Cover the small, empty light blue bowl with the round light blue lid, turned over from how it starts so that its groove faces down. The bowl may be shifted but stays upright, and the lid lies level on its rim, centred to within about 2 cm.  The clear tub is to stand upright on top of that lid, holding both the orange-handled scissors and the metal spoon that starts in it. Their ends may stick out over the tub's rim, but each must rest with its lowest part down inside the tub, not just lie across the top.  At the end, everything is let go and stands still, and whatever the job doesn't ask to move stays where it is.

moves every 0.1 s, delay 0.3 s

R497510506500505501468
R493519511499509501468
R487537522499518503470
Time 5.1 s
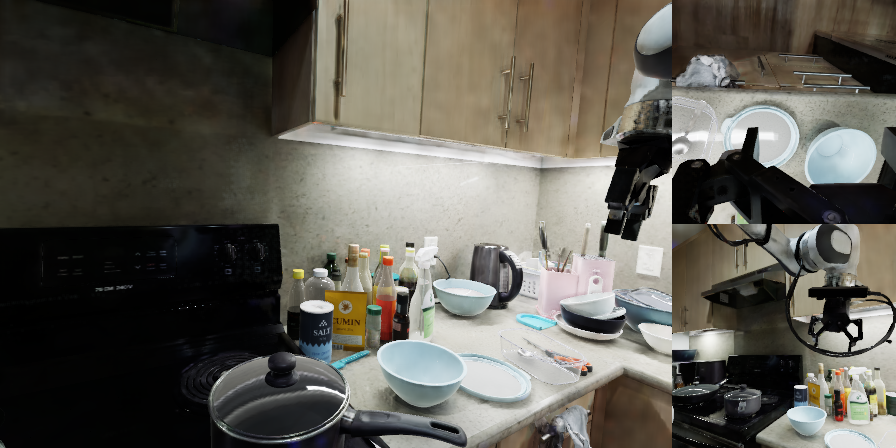C505 R616515387482598498419484444089e640442270

R481552532499525504480
R479562538499530504490
R478566540498532504500
R477566540498533504500
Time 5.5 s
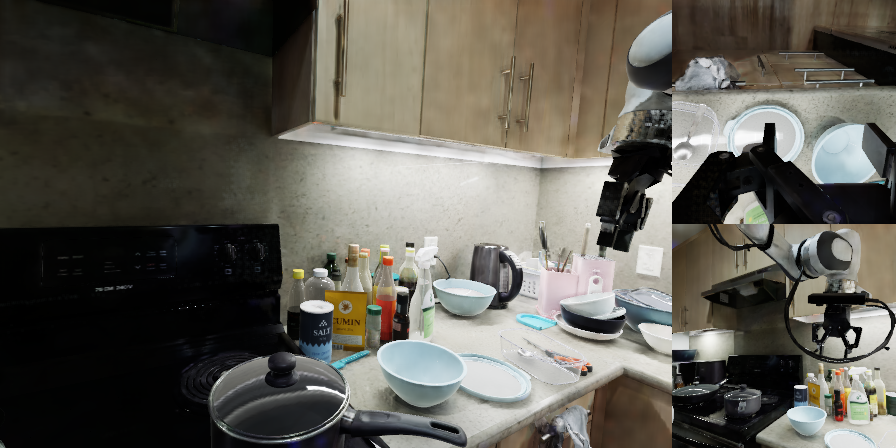C505 R614522391480598499413482454057e638442273

R476565541498533504500
R476564541498534504500
R477563541498534504500
R477563542499534504500
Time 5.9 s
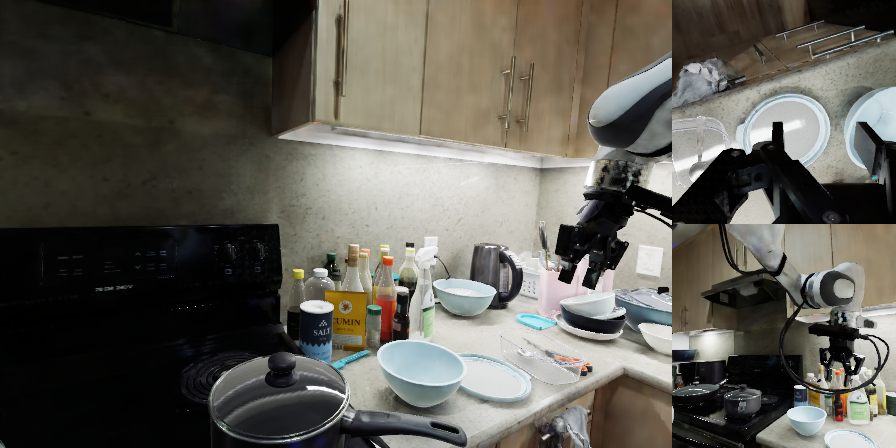C505 R608542402477597503404478483056e633443285

R477563542499533504500
R477563543499533504500
R477562545498533504500
R477561547498533504500
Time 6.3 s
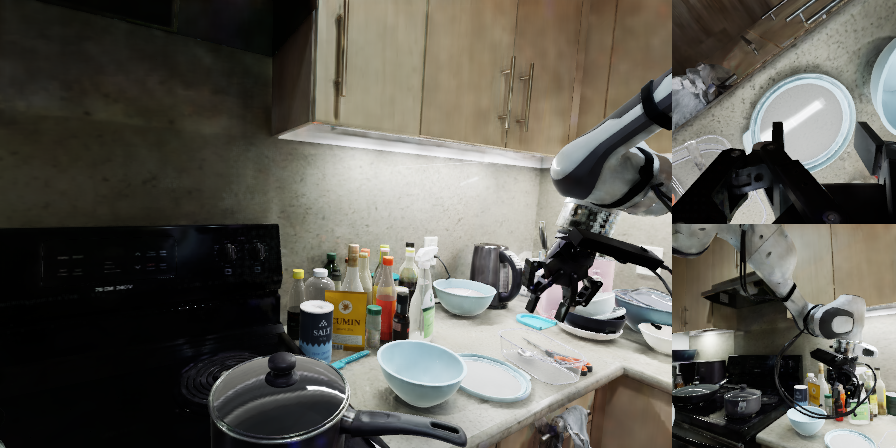C505 R601561412475596509405474515056e625447298

R478559547499532504500
R482548541499526503500
R485537534500520502500
R490520525501513501500
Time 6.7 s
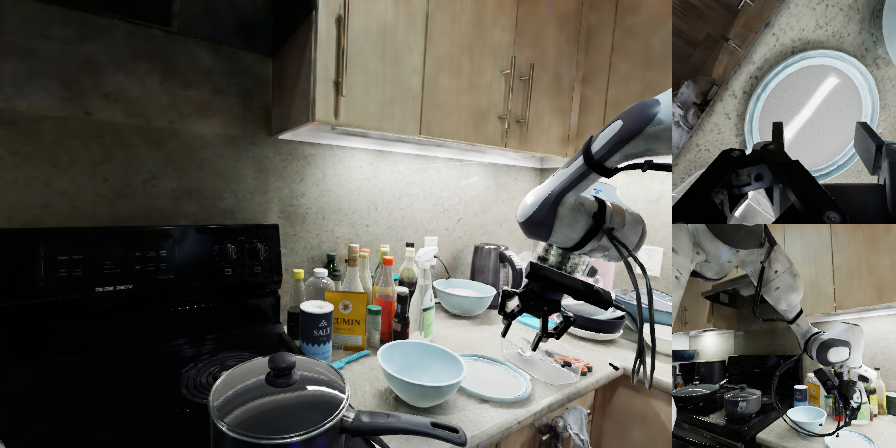C505 R595579421475596514416471545056e617455311

R494507518501508501500
R496499513501505501500
R497496509502504502500
R497496507501503501500
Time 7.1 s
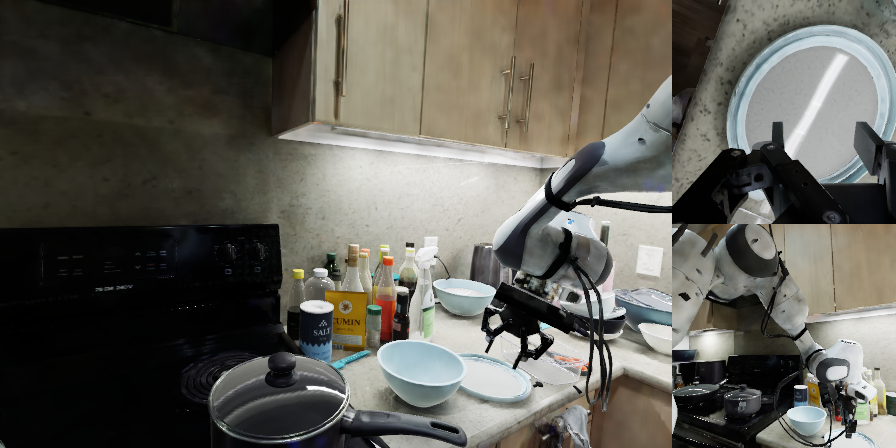C505 R592590427477596517423471557056e611461319

R498497506501503501500
R498498505
R499499504
R500501502
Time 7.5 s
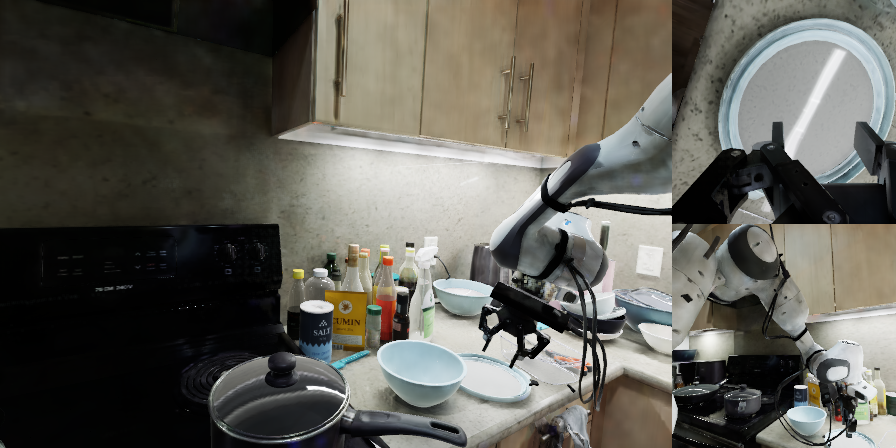C505 R591589429476595518424470558056e611462320

hold
hold
hold
hold
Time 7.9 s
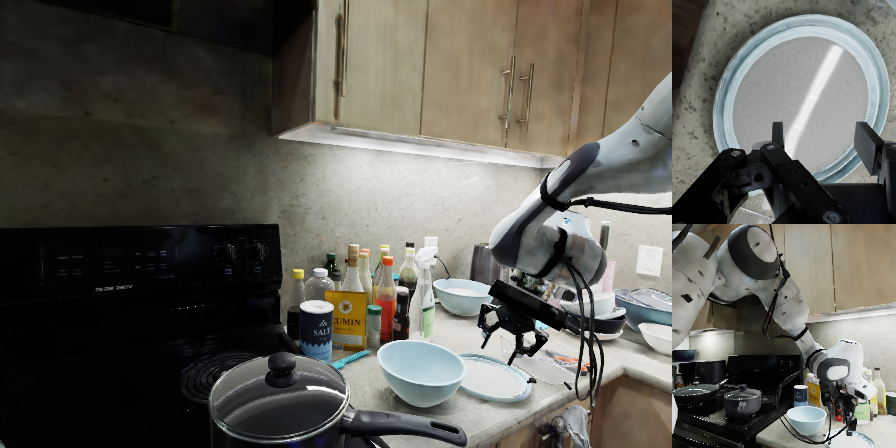C505 R591588430476595519425470559056e611462320

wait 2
R497511496
R494523493
R494531491
R496534490
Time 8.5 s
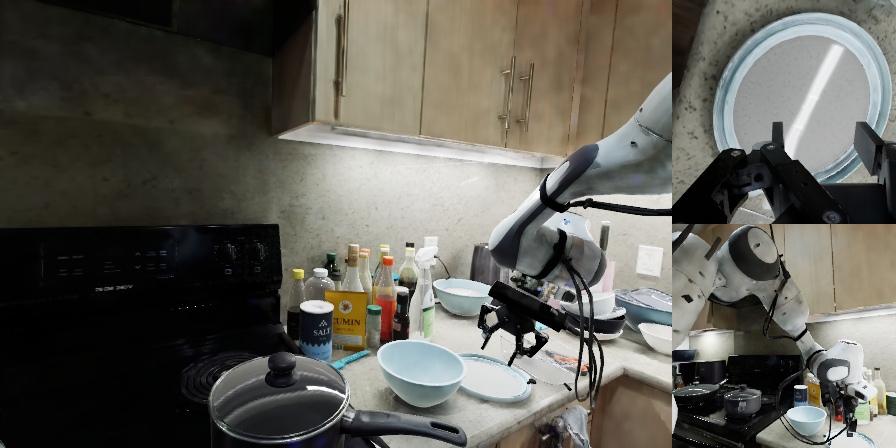C505 R591589430476595519426469560056e610463321

R501529490
R505522490501497500500
R510512484501497500500
R514504476501496500500
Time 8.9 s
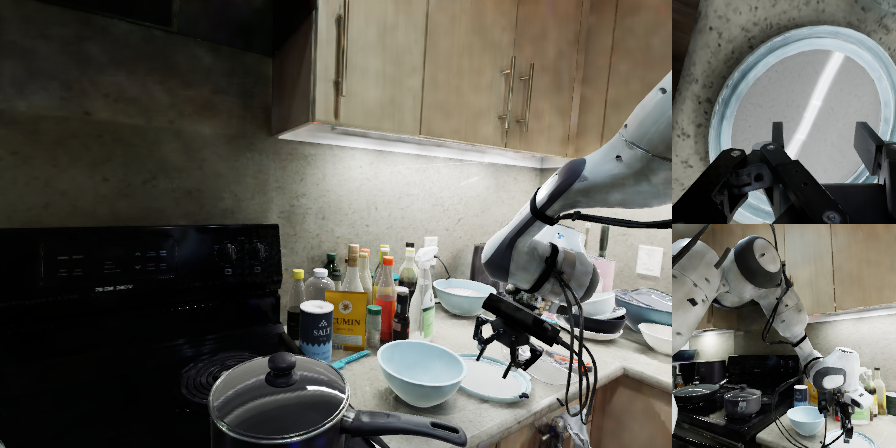C505 R588598428476595519427470561056e609466323

R516499469501496500500
R516495463500496501500
R517495458500497501500
R518495455499497501500
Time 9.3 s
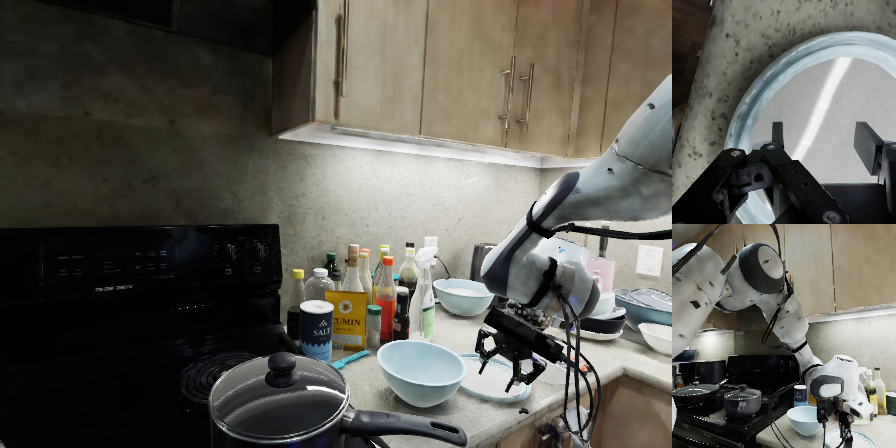C505 R590602426477595520427470561056e609466324

R517495454500497500500
R517495454500496500500
R515495457500496500500
R514495459500496500500
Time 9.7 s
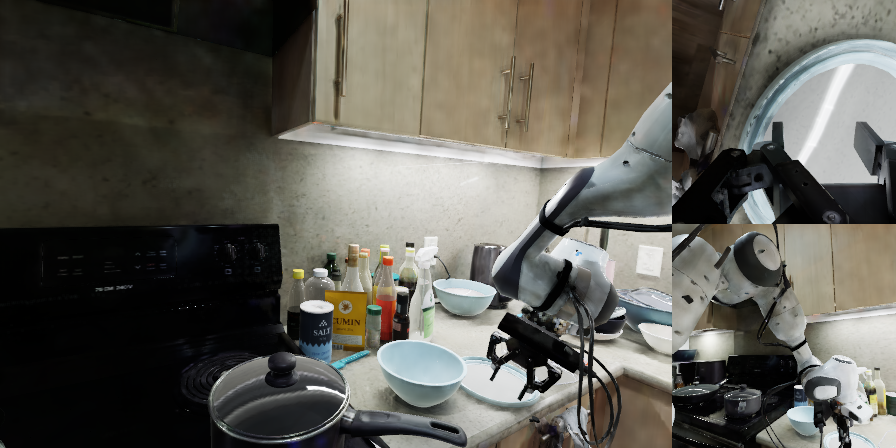C505 R594602418476595520427469561056e611463321

R511495469500496500500
R508495476500496500500
R505483483502496503500
R504472486504497505500
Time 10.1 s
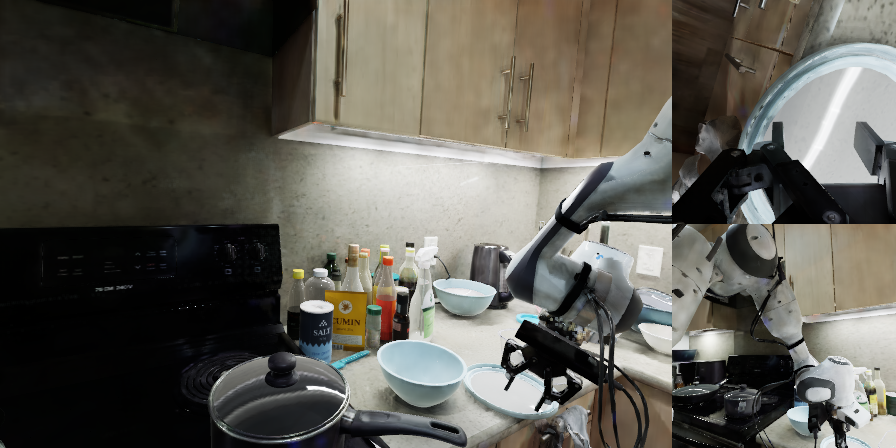C505 R597602410477595520427469561056e613459317

R510465485509497512500
R513466484511497513500
R520466480514496517500
R519472481513495515500
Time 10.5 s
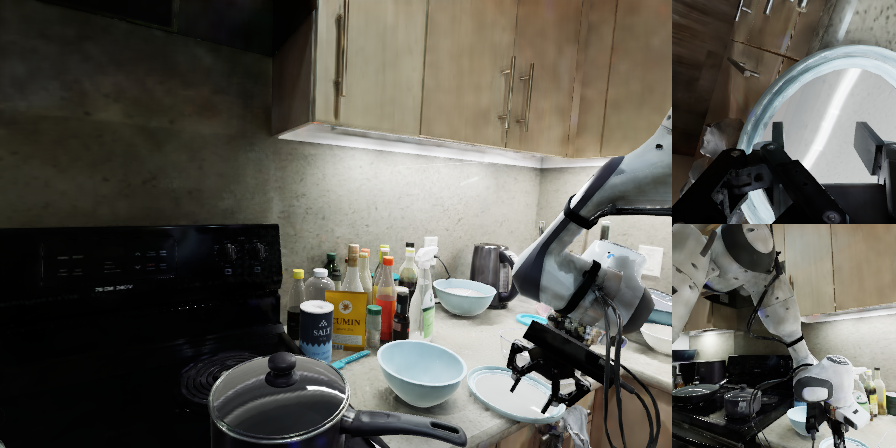C505 R598599408473594522428465560056e616457315

R520480478515495519500
R515484481514495517500
R522489479520495522500
R528490478525495527500
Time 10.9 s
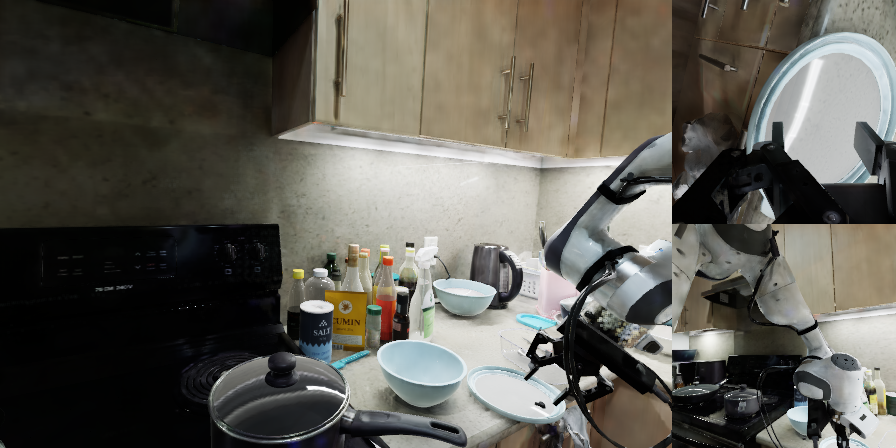C505 R604593406460585534436447556056e622453311

R537491477529496532500
R543494478532498534500
R543500480533500534500
R530516486532500533500
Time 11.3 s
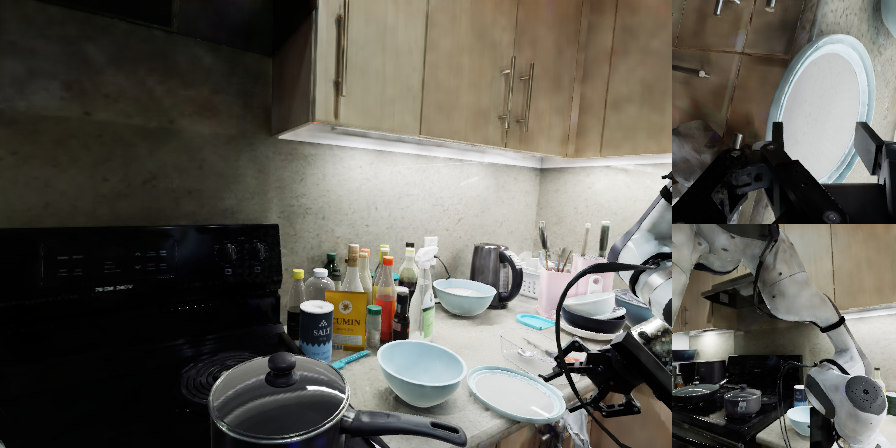C505 R611592401439565546451424543056e631454312

R518531492531500532500
R505537500525500526500
R498538506520499520500
R495525508514499512500
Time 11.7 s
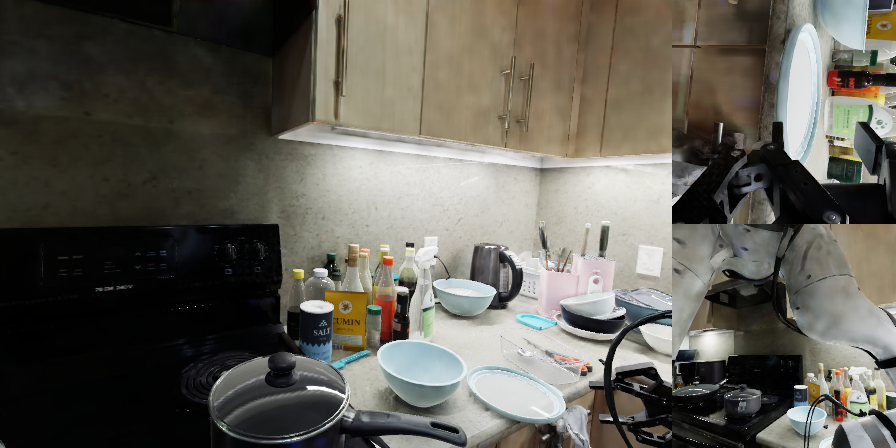C505 R622593395424524560483403517056e645465324

R495509509510498507500
R497495508507499504500
R500487507506499502500
R501485504506500502500
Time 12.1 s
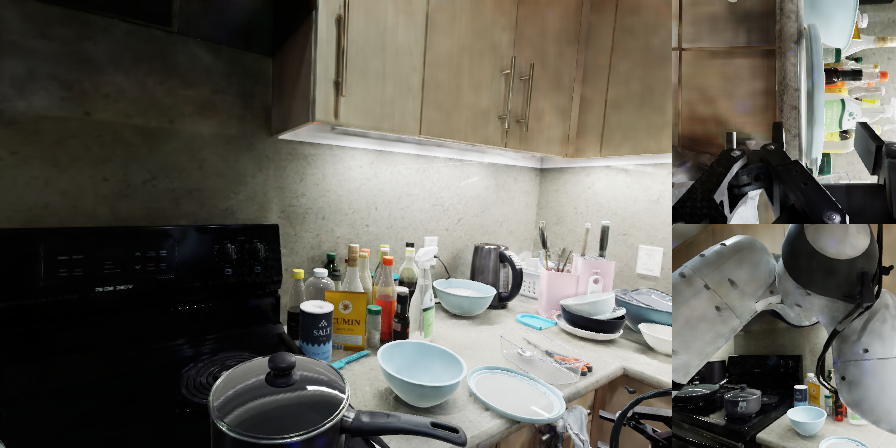C505 R622606394422505562498400506056e654483338

R501485502505500502500
R501488499504500501500
R501492498
R500495497
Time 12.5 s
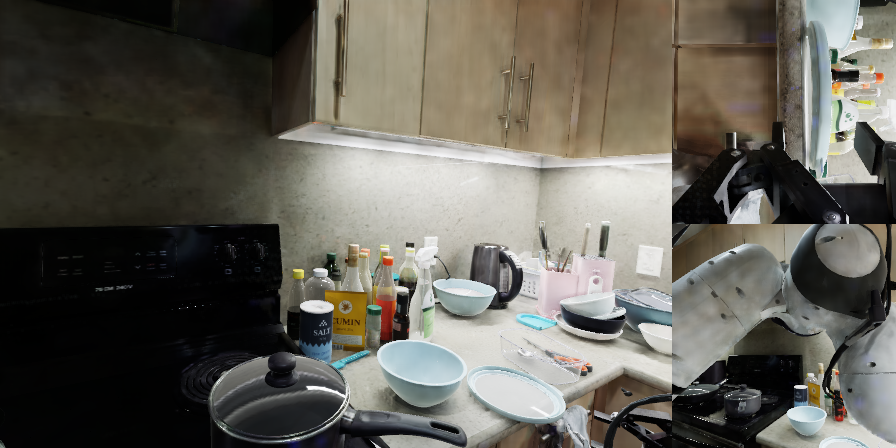C505 R622604396421502562500400502056e655486340

R499496497
R498497497
R497498497
R498499497
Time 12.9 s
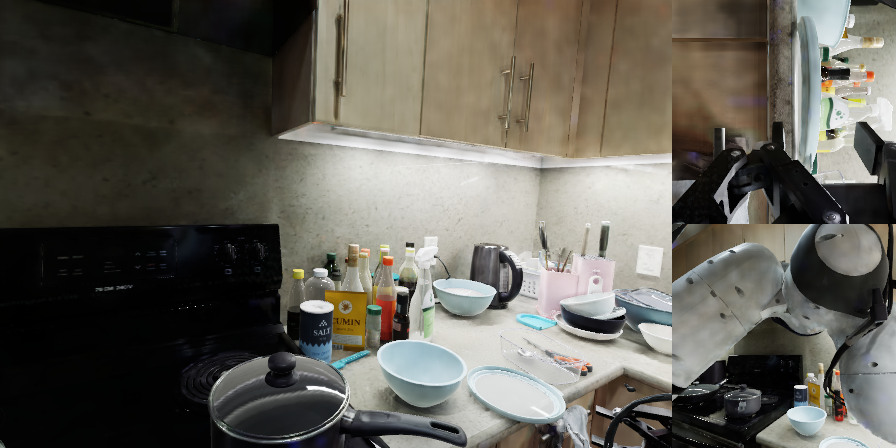C505 R623603397422500562500400500056e655486339

R499500498
R500500498
hold
hold
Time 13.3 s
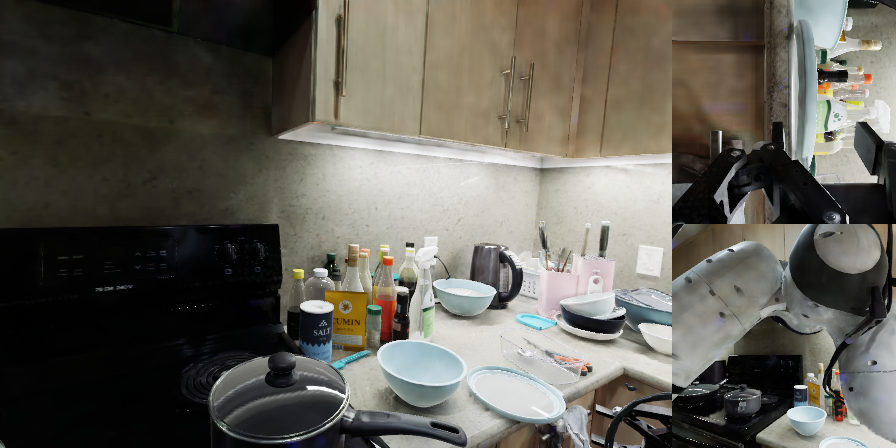C505 R622602396421500562500400500056e655486339

hold
hold
hold
R492502509500500500490
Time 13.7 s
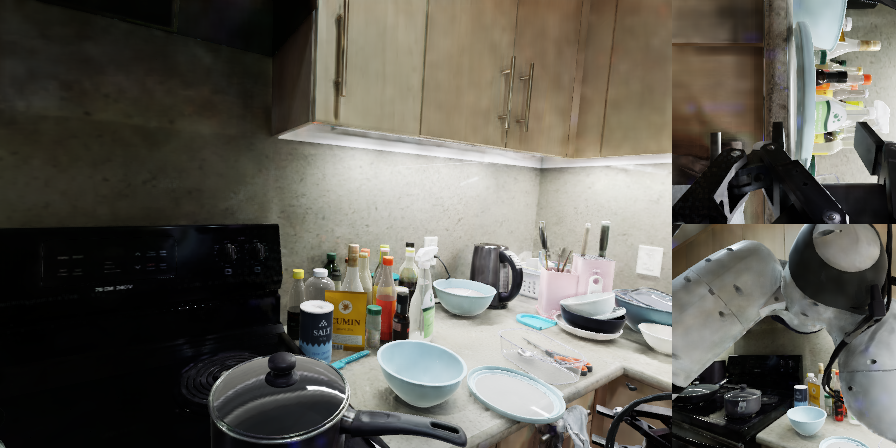C505 R622602396421500562500400500056e655485339

R484502518499500500490
R477503526499500500492
R475504533
R477506533
R480507530
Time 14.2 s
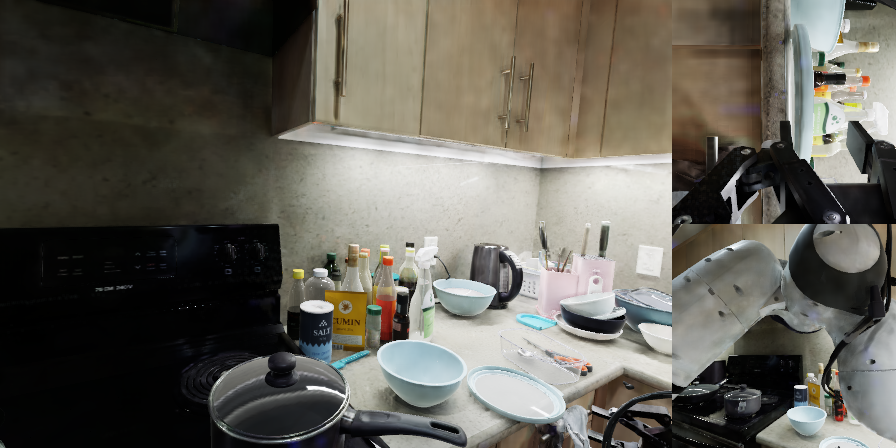C505 R619601397421498561501400499046e654485339

R488507523497501499500
R494507517497502500500
R499508512496502500500
R501508510496502500500
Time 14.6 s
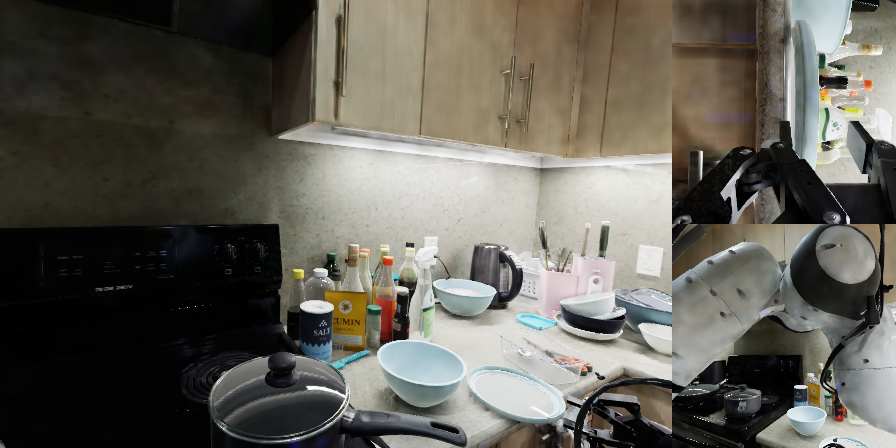C505 R612601404420498561500400497046e652485340

R501508509496502500500
R501507510496502501500
R499506508497501501500
R498505506
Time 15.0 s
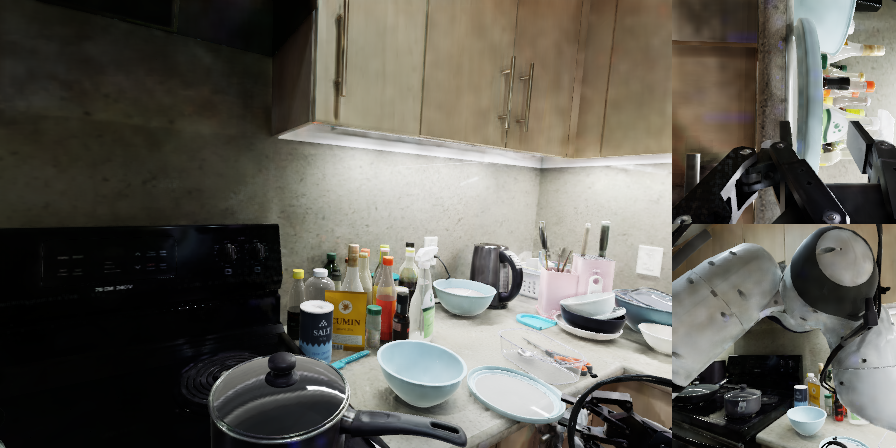C505 R612601405421499561499400498046e651485340

R498504503
R499504501
R501503500
R502503499
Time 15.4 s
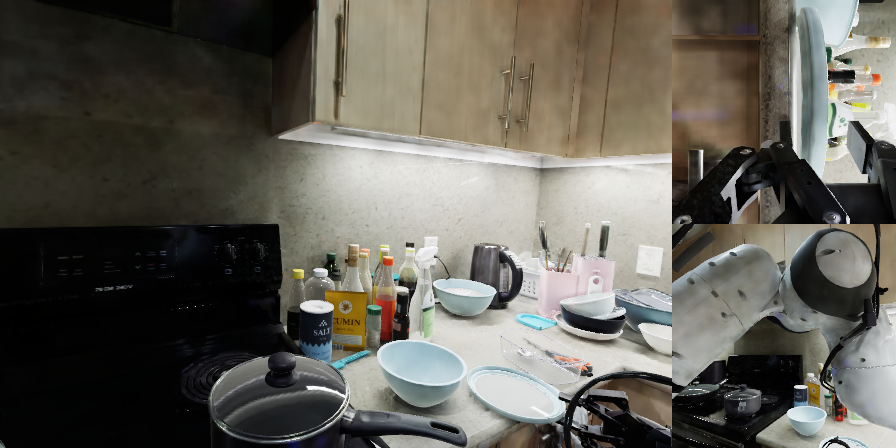C505 R612602407422500562500400500046e650486341

R502502499
R502500499
R502499499
R501498500
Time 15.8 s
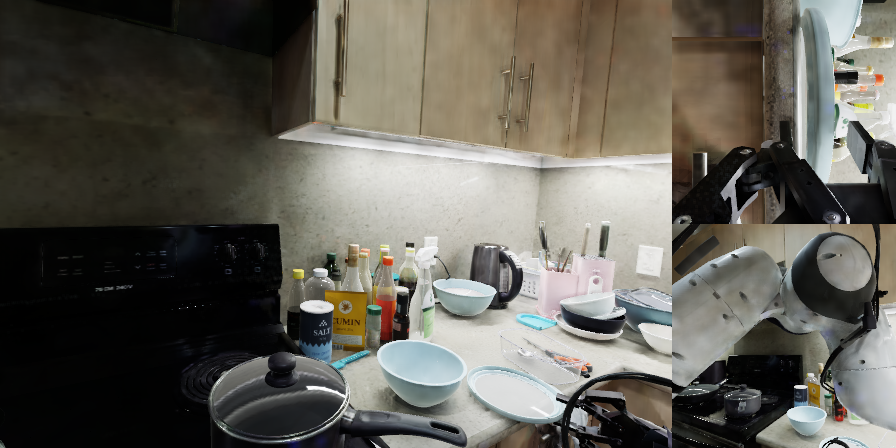C505 R611603407421500562500400501046e650486341

R501497500
R500497499
R500497499
R500498499
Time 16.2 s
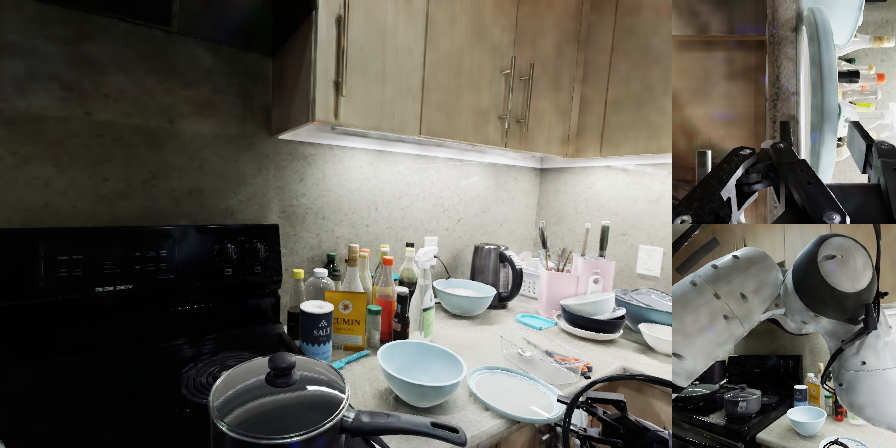C505 R612603407422501562500400501046e650487341

R500498499501500500460
R500498499501500500460
R500498499501500500460
R500498499501500500467
R500498499501500500477
R500499499500500500484
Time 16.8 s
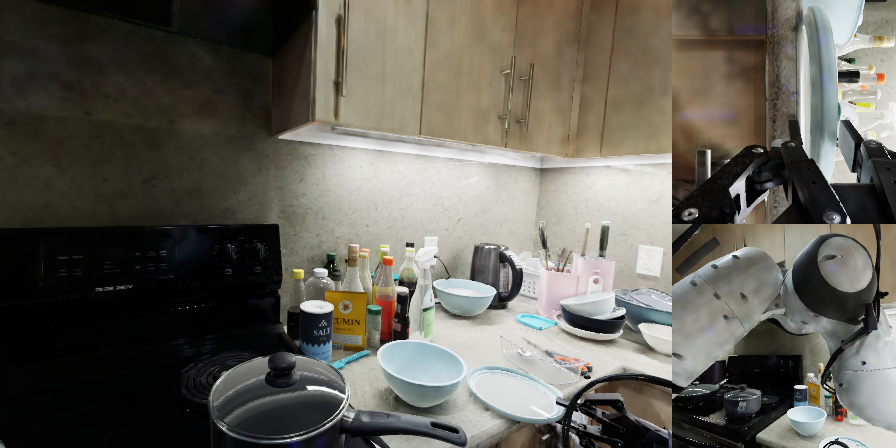C505 R612603407422500562500400501024e650487341

R500499499500500500484
R499498499500500500484
R499498499
R499498499
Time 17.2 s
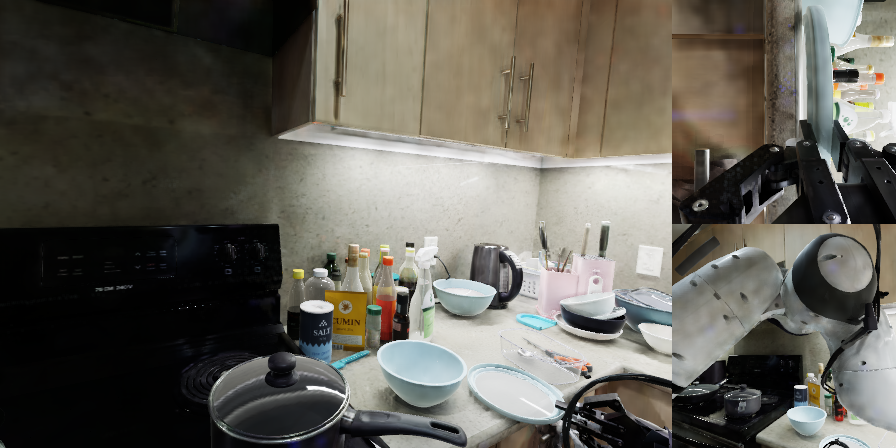C505 R612603407422500562500400501016e650485340

R499499499
R499499499
R501488493
R502477487
R503459479486498511490
R504445472471497522490
R504436470457495532490
R503432469449495537490
R499433470444495538490
R495437472443495537490
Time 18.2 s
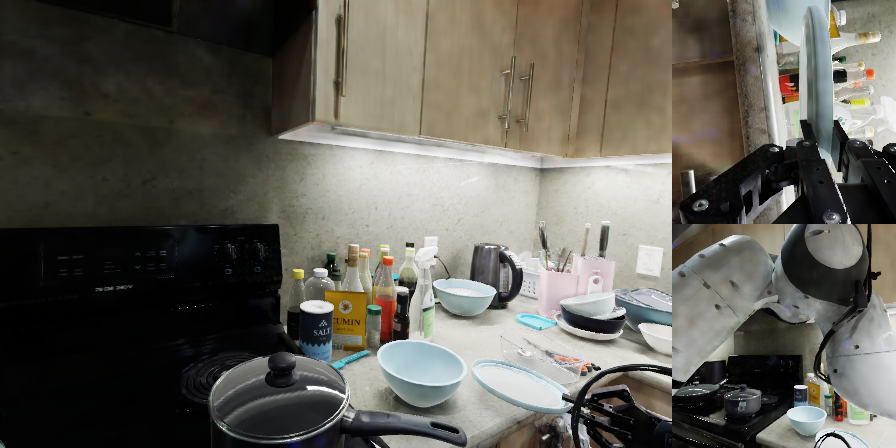C505 R612592401420499560517404520016e650477335

R494455479456496526490
R488458482454495526490
R485460485452495526490
R486469488459496521490
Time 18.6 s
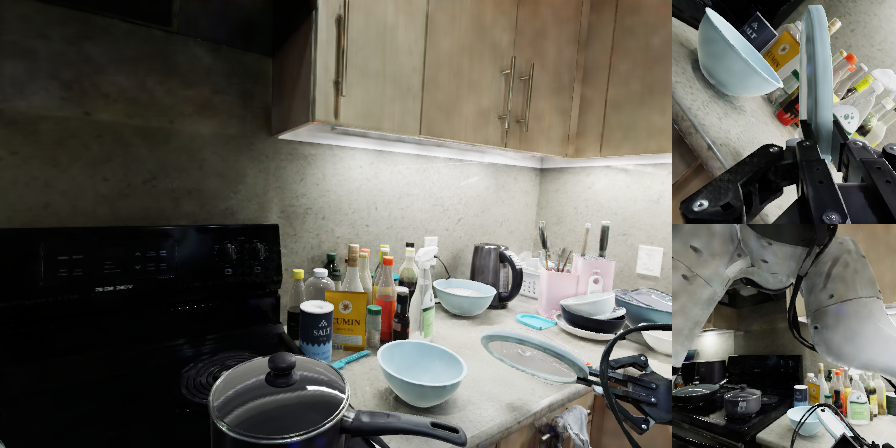C505 R612573395417497556545437563016e648463323

R475470494455495522490
R466471499451495525490
R469479501459496520490
R462486510455496521490
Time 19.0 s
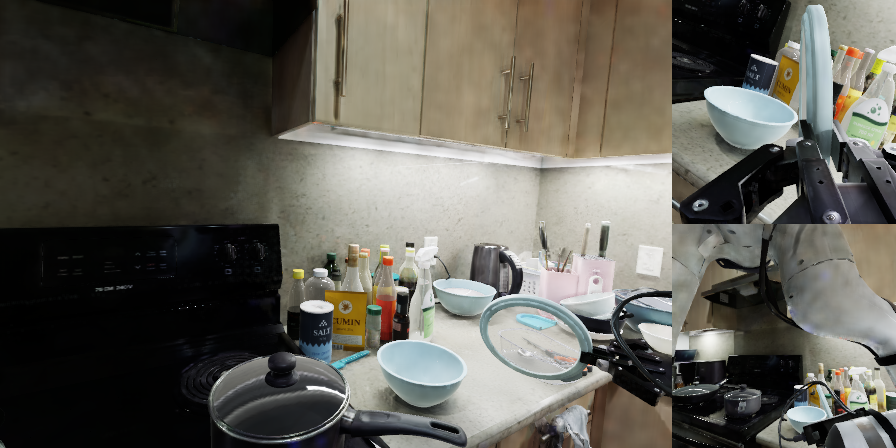C505 R608563391416498554553479582016e645455312

R457493517449497524490
R451504525441497528490
R447511530437496529490
R448521535436496529490
